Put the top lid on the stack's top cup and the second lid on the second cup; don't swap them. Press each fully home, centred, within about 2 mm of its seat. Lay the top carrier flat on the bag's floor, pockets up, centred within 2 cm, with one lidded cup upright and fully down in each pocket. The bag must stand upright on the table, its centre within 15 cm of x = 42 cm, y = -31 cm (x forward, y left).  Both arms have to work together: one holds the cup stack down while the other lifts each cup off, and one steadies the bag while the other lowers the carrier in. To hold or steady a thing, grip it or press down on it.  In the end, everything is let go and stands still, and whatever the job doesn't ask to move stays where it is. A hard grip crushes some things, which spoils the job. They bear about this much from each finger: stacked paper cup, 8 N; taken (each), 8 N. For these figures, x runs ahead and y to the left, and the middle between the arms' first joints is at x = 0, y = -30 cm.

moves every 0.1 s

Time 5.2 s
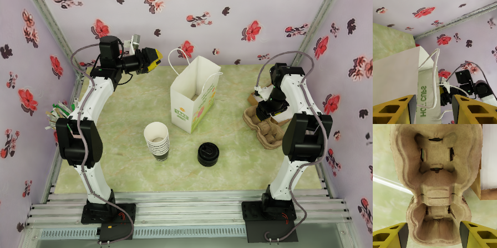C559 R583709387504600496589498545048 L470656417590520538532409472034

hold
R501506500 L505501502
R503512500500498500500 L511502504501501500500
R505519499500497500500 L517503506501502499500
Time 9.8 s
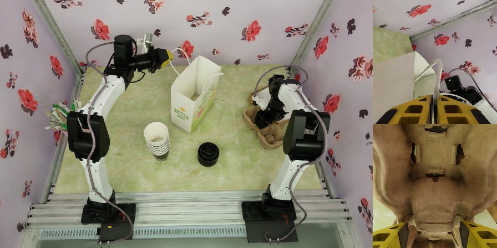C559 R585723385504600495587499549048 L481658422592518536530410469003

R500501503
R499501503
hold
R499501501
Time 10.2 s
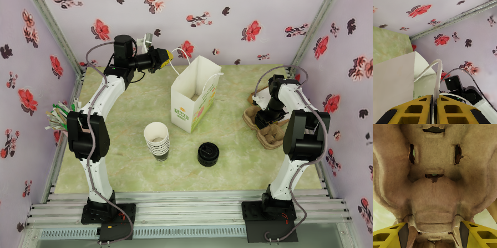C559 R585723385504600495588499548048 L481658422592518536530410469003

R499502501
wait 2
R500502500500500500495
R500502500500499500495
R500501500500499500495
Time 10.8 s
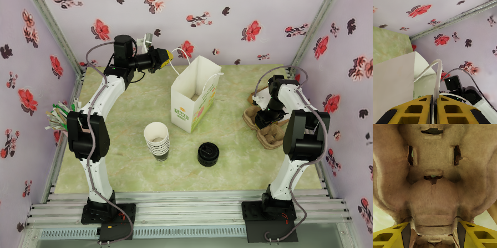C559 R585724386504600496588498547043 L481658422592518536530410469003

R500500500500499500495
R500499499499499500495
R500498500500499500495
R500498500500499500495
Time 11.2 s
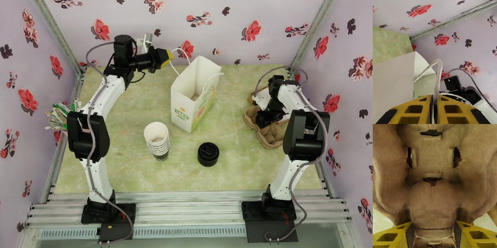C559 R585724386504600497588498547036 L481658422592518536530410469003

R500498500
R500498500
R500498500
hold
R500498500
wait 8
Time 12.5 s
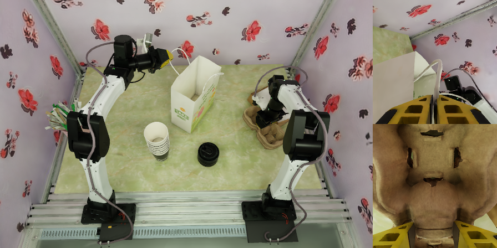C559 R585724386504600497588498548034 L480658422591518536530410469003

hold
hold
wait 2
R500500499499500500495
R500500499499500500495
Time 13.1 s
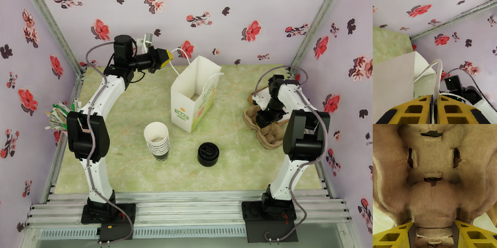C559 R585724386504600496588498548033 L480658421591518536530410469003

R500500499500500500495
R500500499500500500509
hold
R500495500
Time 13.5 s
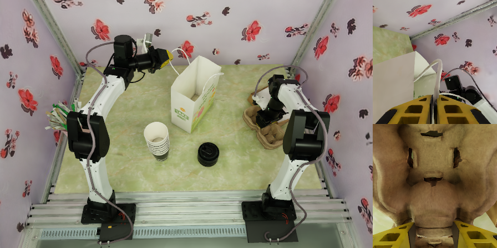C559 R585724386504600496588498548033 L480658421591518536530410469003

R500489500
R500480500
R500472500
R500463499
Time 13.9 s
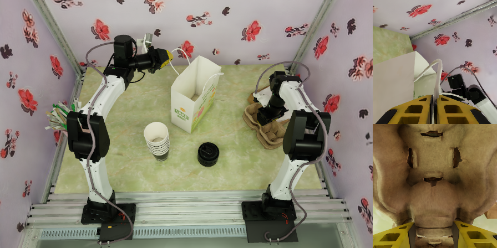C559 R585719387504600497588498548033 L480658421591518536530410469003

R499455497
R499454495
R499456493
R499472490
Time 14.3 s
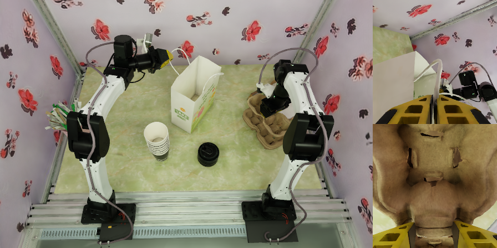C559 R585705389504600499588497548033 L480658421591518536530410469003

R499485490
R499496490497500500500
R500497494
R500497497
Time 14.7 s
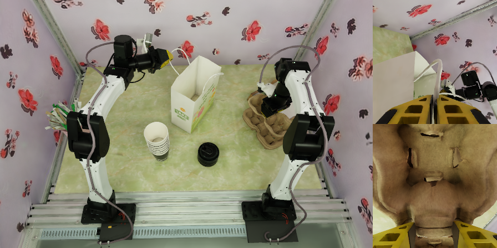C559 R585703387504600496588498548033 L480658421591518536530410469003

R500497498
R500497499
R500497499
R500497500
R500497500
R500497500
R500498500
R500497500
R500497500
R500498500
R500498500
R500498500
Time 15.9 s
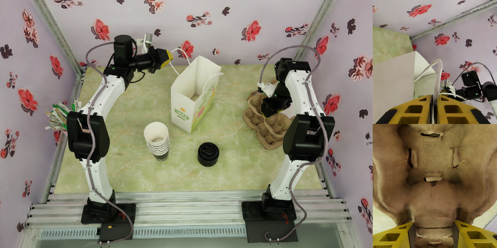C559 R585703386504600496588498548033 L480658421591518536530410469003

hold
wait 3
R496497502502503503500 L501495500502499503497
R491494504504505506500 L502490499504499507497
R485493507506509509500 L503484498508498512497
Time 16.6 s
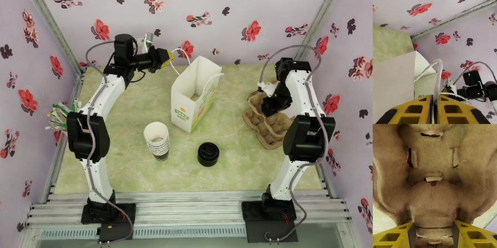C559 R585702386503600497588499547033 L481657421591521535533411469003

R479493510509512513500 L502480499511496516497
R475496513510515516500 L501480501514495518497
R473499516511516518500 L499481503516494520497
R472503518511516519500 L498484504517494520497
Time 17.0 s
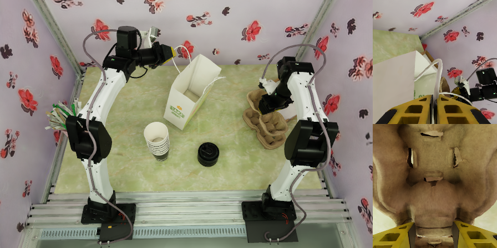C559 R580699387492600505593506536033 L484650418586532539547420462003

R472505520512517519500 L498488505517494521497
R472504522512517519500 L498494506516494521497
R471501524513516520500 L499496507516494521497
R470500526514516520500 L499501509516494521497
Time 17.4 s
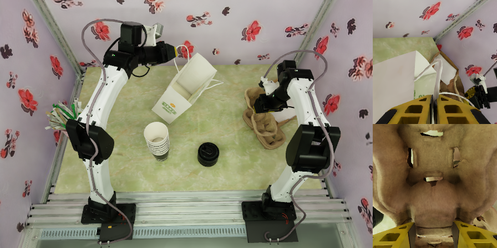C559 R575700389479597515596517521033 L486647415578543545562436454003

R469500526514515520500 L498503510516494521497
R468499526513515521500 L497507512517493521497
R468498528514514521500 L494510513517492522497
R468497528514514522500 L491514513517491523497
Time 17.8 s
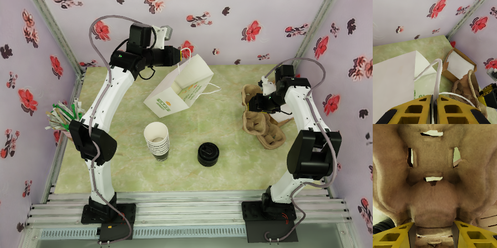C559 R570700391470592525595529510033 L490648414571549550570451448003

R468497528514514522500 L491516511516491523497
R468495529514514522500 L489519511516491523497
R468494530514513522500 L488521513516490523497
R468493530515513523500 L488523514516490523497
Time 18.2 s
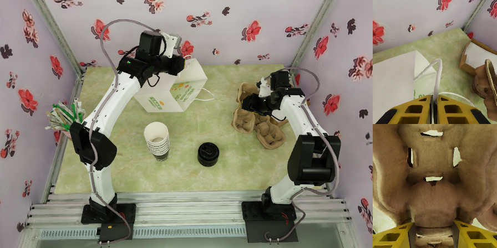C559 R563703395460583538589545497033 L493654411558557558579476444003

R468492529515513523500 L489523515516489522497
R469490529515513523500 L490523515517490521497
R469487530516512523500 L490520515517490520497
R469485531517512523500 L490515514518490520497
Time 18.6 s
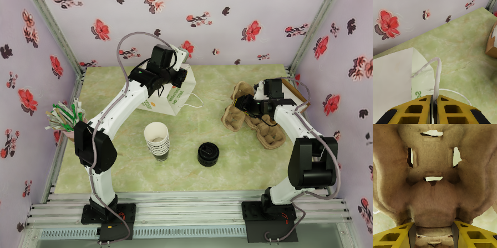C559 R557706398453573549580559488033 L494667410541565564584500446003

R470484530517512524500 L493509514519491518497
R470482529517512524500 L494503513521492517497
R472479529517512524500 L496497514522493517497
R473478529518513523500 L497482515523493516497
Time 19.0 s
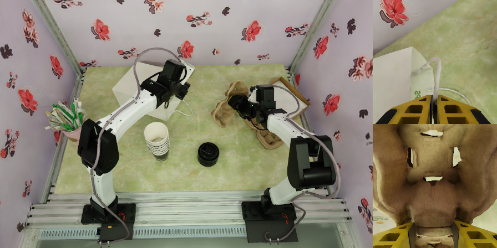C559 R549706401447560560565574484034 L495680407525568569582523448003

R475479529518514522500 L499468516524493515498
R478482528517514522500 L500458516524493515497
R480485527515514522500 L499455516522493516498
R482486526515514523500 L499453516520493514498
